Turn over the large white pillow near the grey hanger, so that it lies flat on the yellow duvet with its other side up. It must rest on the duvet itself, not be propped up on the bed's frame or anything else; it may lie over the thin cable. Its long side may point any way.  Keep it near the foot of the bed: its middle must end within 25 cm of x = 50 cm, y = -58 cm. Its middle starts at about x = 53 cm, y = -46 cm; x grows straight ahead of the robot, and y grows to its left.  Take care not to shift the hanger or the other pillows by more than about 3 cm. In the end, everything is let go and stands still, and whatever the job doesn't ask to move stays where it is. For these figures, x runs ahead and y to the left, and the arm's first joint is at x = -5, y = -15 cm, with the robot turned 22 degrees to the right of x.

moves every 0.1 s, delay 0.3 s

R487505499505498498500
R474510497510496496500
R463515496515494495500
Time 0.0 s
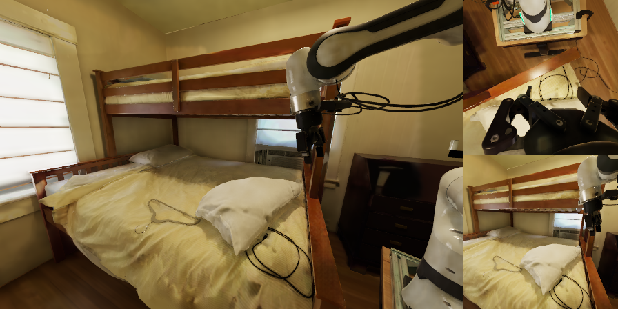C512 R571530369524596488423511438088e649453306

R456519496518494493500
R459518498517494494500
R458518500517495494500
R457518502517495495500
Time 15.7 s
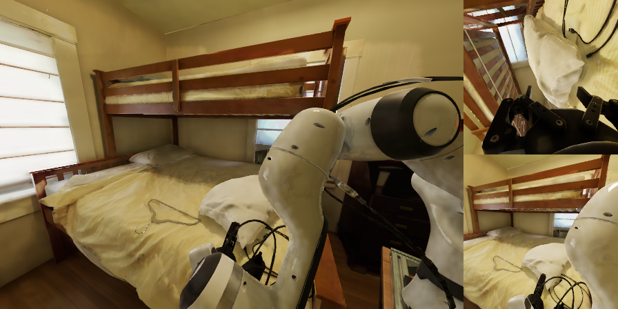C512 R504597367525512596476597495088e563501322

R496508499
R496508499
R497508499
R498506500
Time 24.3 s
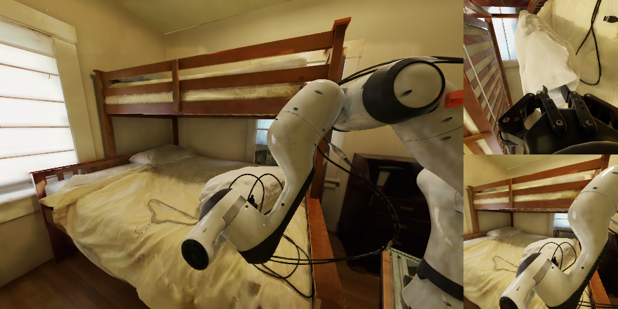C512 R505584396527521594487597482033e572486335

R500501496495500500490
R499502497497500501490
R499503498
R499504499
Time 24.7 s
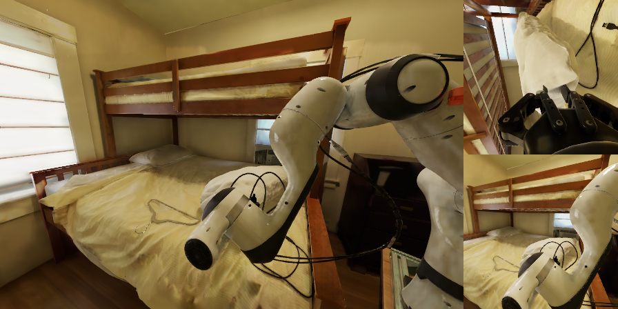C512 R507584395527523593489597479033e573484335

R499504499
R499503500
R499502500
R499502500
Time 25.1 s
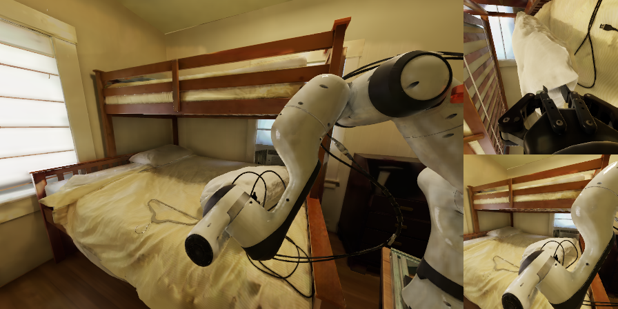C512 R507584394527525593489597477033e574483335

R499502500
R499502500
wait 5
R498499501
R498499501
R498498501
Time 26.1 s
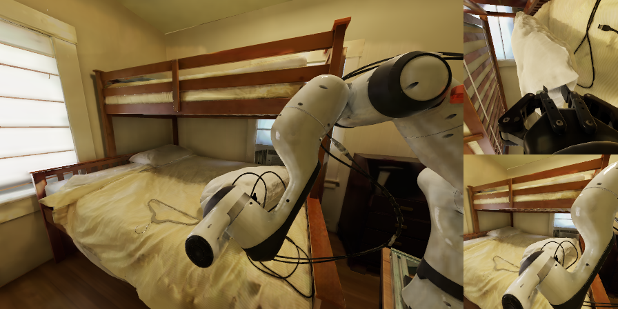C512 R507585394527526593489597476033e574484335

R499498501
R500498501
R500498501
R501498501
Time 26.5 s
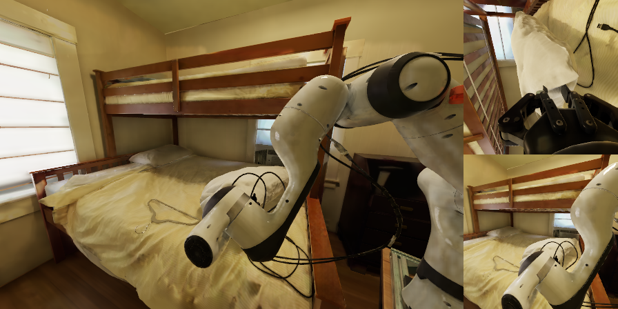C512 R507585394527526593488596476033e574484335

R501498501
R501478510496499495490
R501457519492497490490
R502439530487495485490
R504428539484494482490
R507427543483492480490
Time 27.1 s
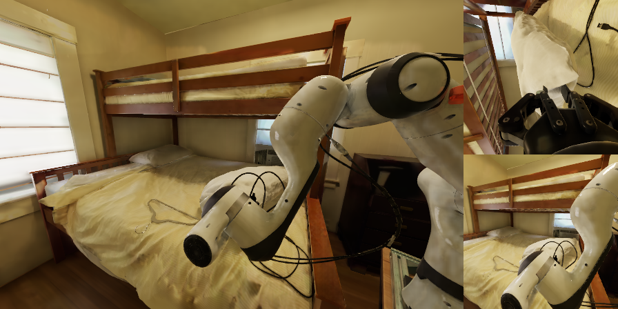C512 R506584394527527593490596475033e575483335

R510433544483491479490
R512442541484489478490
R513450539485488478490
R514458536486487478490
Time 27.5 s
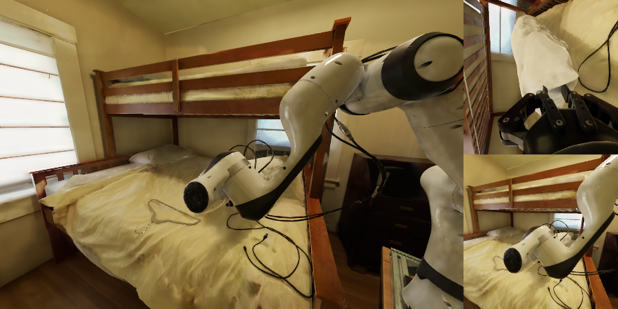C512 R505566405528535589507592462033e584474338

R514463534487486478490
R516468532487485478490
R518472530488485478490
R519477529489485478490
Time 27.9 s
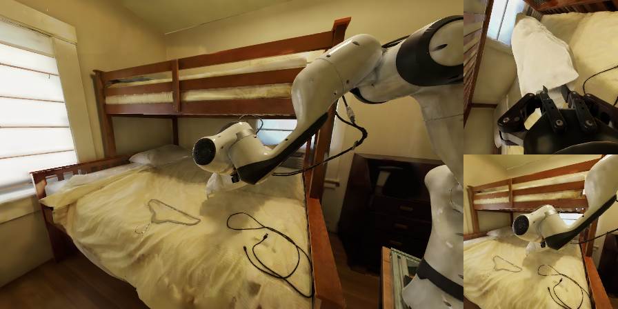C512 R507550417528541587531582452033e593467339

R521480528489484478490
R521485526490484478490
R522487524491484478490
R521491522492483479490
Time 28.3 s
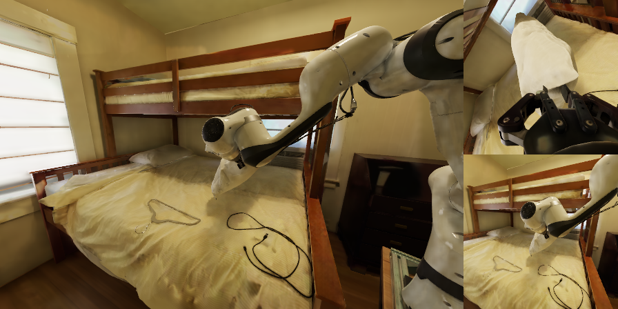C512 R509541426525544586554567449033e598464340

R520494520493483479490
R521496517494482479490
R522497516495482479490
R526498513496481479490
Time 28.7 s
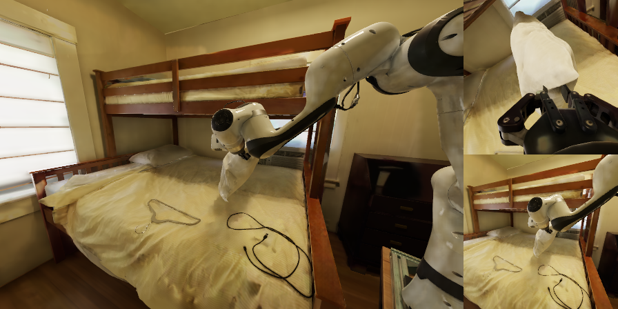C512 R512537433522547586575549454033e603462340

R528498511497480479490
R531499508498480479490
R533499505499479479490
R533500503499479480490
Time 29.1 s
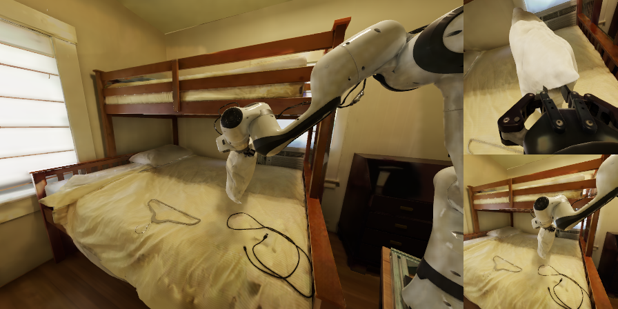C512 R515537437518548586589528465033e607460340

R533501501500479480490
R533502499500479480490
R533504498500479480490
R533505497501479481490
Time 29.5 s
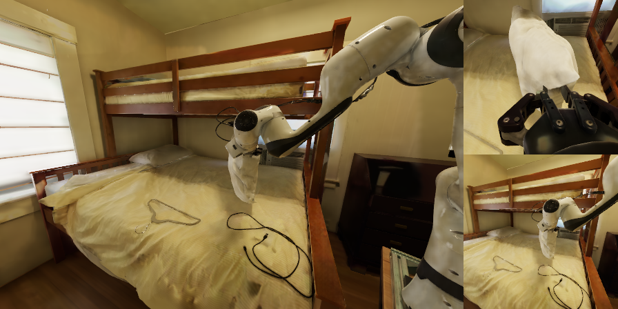C512 R522539439513548587598507482033e612457338

R534505496501479481490
R534505494501479481490
R535505493500479481490
R534505491501480481490
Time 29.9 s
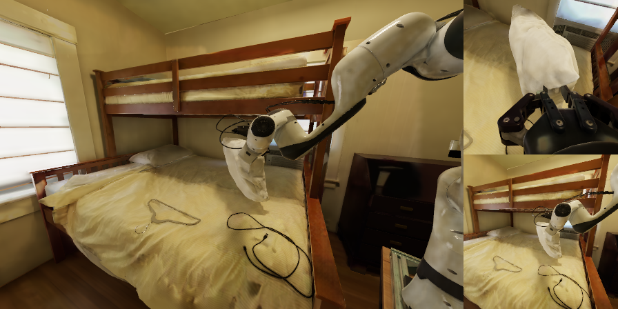C512 R529542440506546589599486501033e618455335

R534505489501480480490
R533506485501480480490
R532507483501480480490
R532507480502481481490
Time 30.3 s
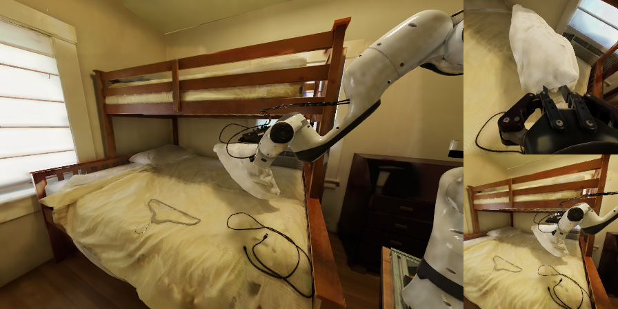C512 R537545440499545589592465518033e624453331

R532507478503481481490
R530508476505481481490
R528509475506482480490
R523513474507483480490
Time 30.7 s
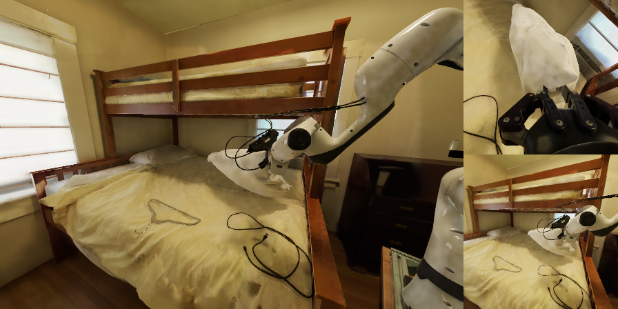C512 R545549437493544589578446533033e629452328

R518516473509484480490
R511522470511486482490
R505528466512489483490
R501526469512491486490
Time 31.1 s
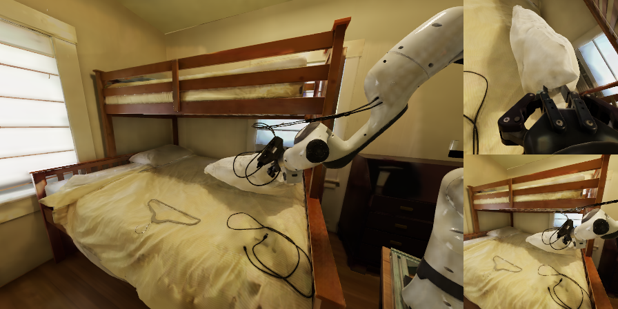C512 R551554432487541590558429540033e632451325

R497530471512492488490
R495533474513493490490
R494532477513494492490
R493535478514495493490
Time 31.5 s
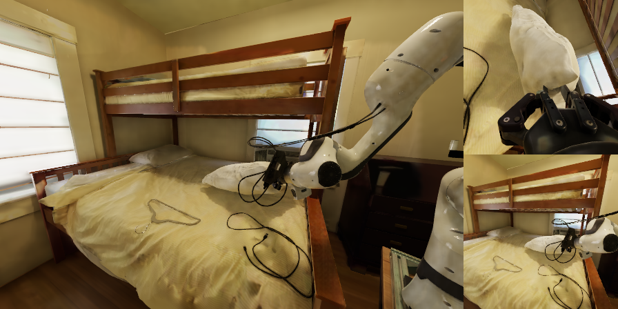C512 R553563424485534593541417537033e629452326

R493536480514496493490
R494530484511496495490
R495529487509497496490
R495525490507497497490
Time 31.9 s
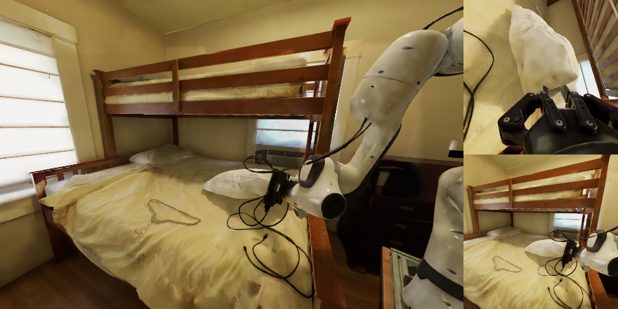C512 R551574416484523596528408527033e617455333

R494523492505498497490
R494519493504498497490
R494518494503498496490
R495517494502498496490
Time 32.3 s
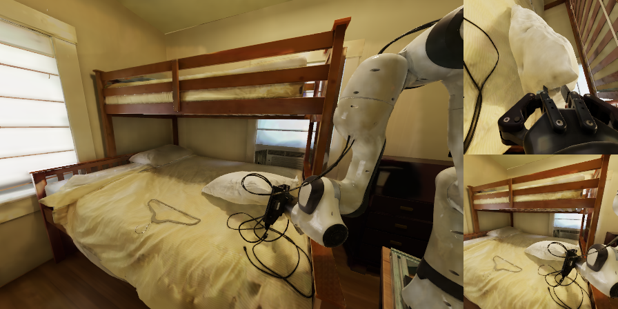C512 R550581413484516597525405520032e607459339

R496517494502498496490
R497517494501498496490
R497517494501499496490
R498517494500499497490
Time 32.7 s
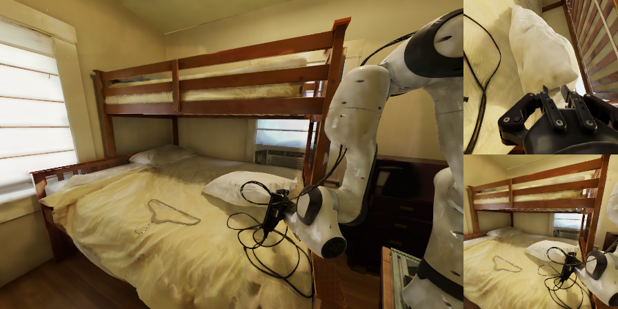C512 R549584412483513598524404517032e601463342

R498517494500499497490
R499515495499499497490
R500513496499499497490
R500511497499499497490
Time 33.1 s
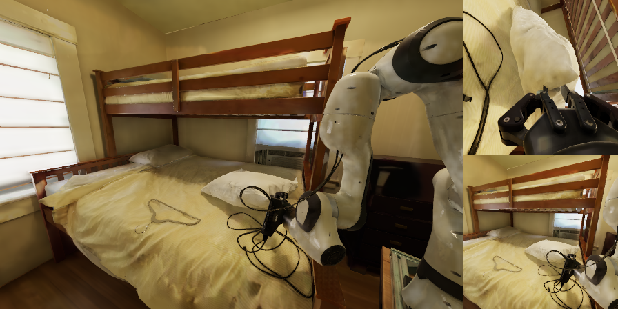C512 R548587411483511598523404514032e598465344

R501510497
R501509497
R501509497
R501508497
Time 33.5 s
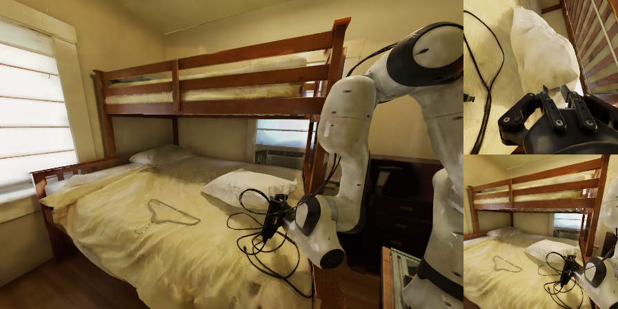C512 R548588411483510598522403514032e596467345

R501506498
R501504499
R501502500
hold
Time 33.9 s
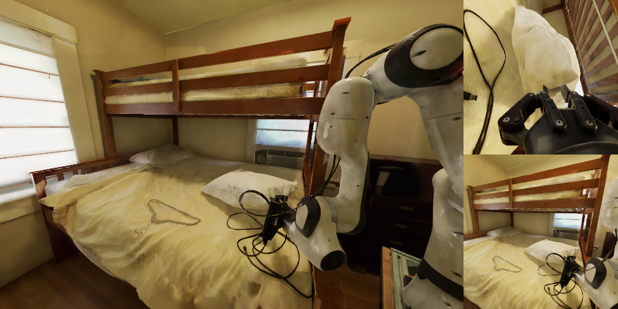C512 R548589410482510598521403514032e596467345

hold
hold
hold
R500500501499500500540
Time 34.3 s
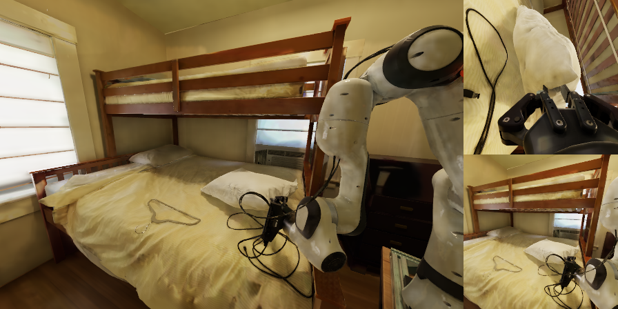C512 R548590410482511598520403515032e595468345

R500499500499500500540
R500499500499500501540
R499496501500500502540
R498495500501500502537
R498495500501500502528
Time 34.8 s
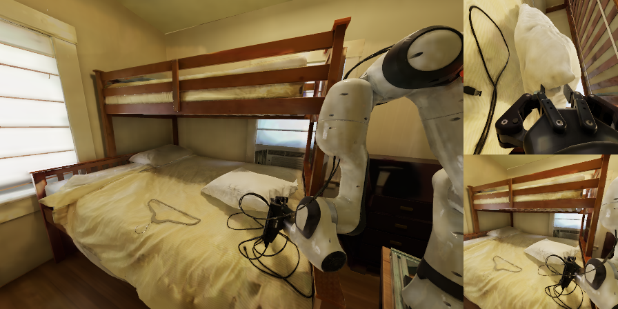C512 R549591410483513598518403516047e595468345

R499495500501500502518
R500496499501500502508
R500497499
R500497499
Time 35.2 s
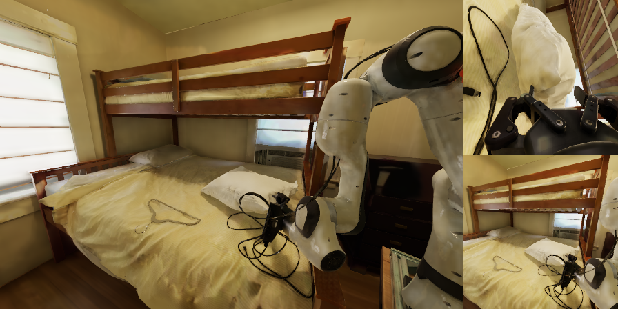C512 R548591410483512598518403516084e595468345

R501497499
R501498499
R501498498
R501499498
R501500498
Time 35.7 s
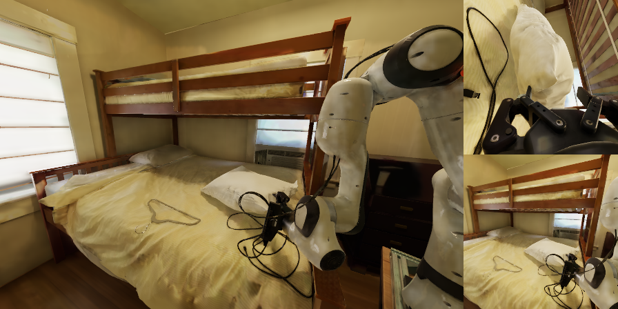C512 R548591410483512598519403515088e595467345

R502498488
R502497477
R502492465
R503486458
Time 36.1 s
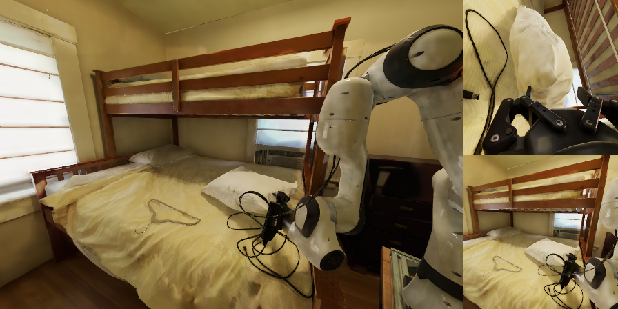C512 R548590410482511598520403515088e595467345

R502477456
R502470458
R502462465
R502457470
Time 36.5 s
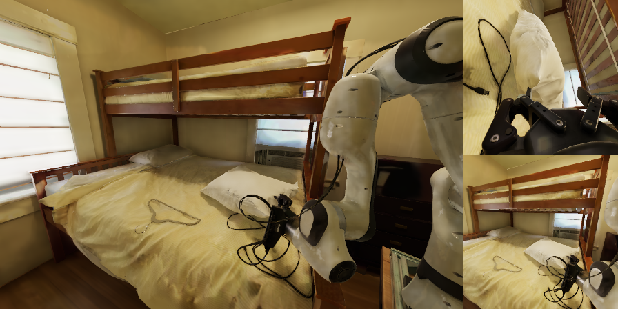C512 R547589401481512598520403515088e596466341

R503468482499501497500
R504481490498501497500
R505494496497502497500
R506502499497502496500
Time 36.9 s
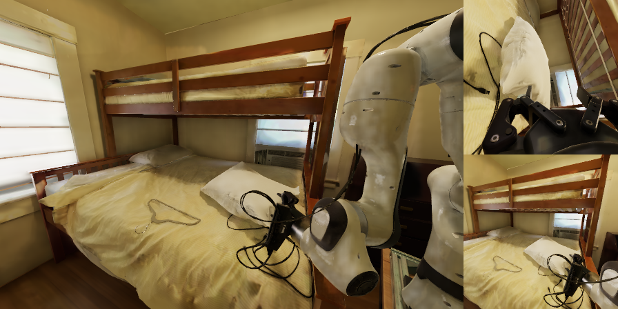C512 R546578390481509598523404514088e602460332

R504506498497502496500
R503506498497502496500
R501504499498502497500
hold
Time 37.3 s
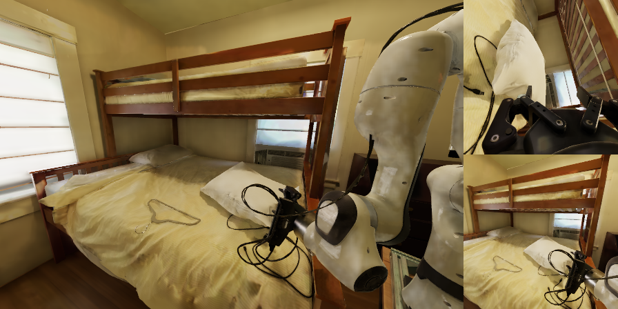C512 R546574388480509598523404513088e607457328

hold
R498500500
R498500500
hold
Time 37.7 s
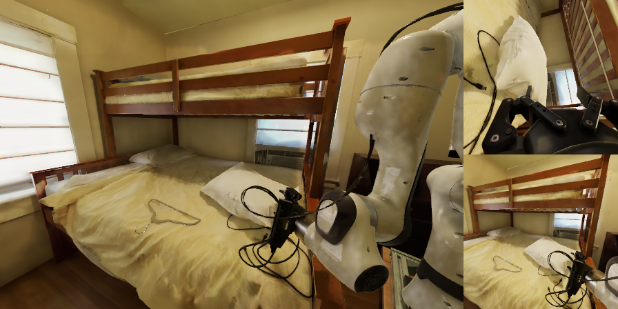C512 R548575388482511598520403515088e607457328

hold
hold
hold
hold
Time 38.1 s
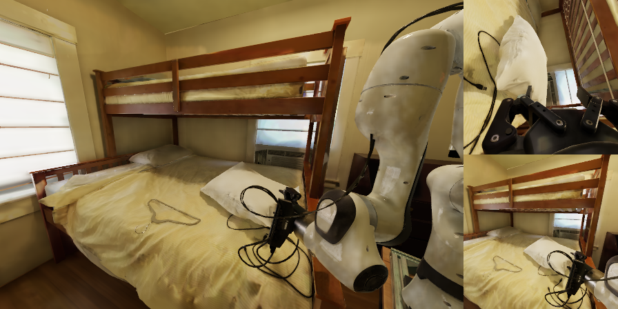C512 R547575388482511598520403515088e607457328

hold
hold
hold
hold
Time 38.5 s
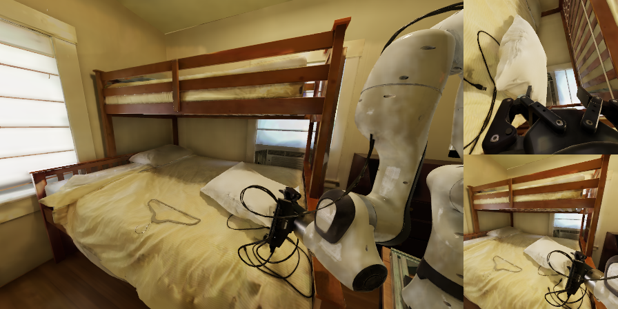C512 R547575388482511598520403515088e607457328

hold
hold
hold
hold
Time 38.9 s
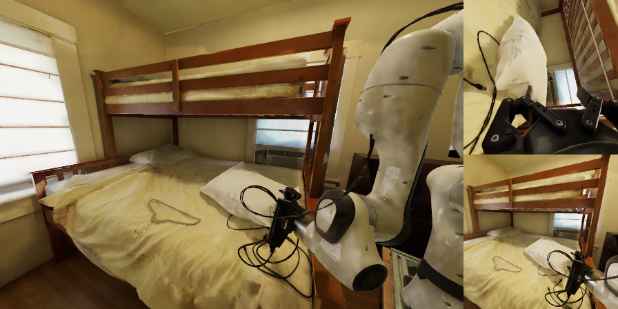C512 R547575388482511598520403515088e607457328

hold
hold
hold
hold
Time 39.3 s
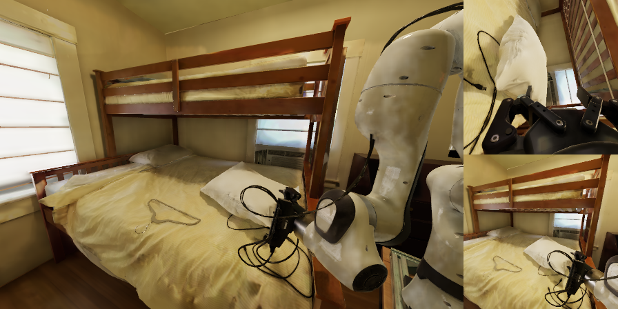C512 R547575388482511598520403515088e607457328

done
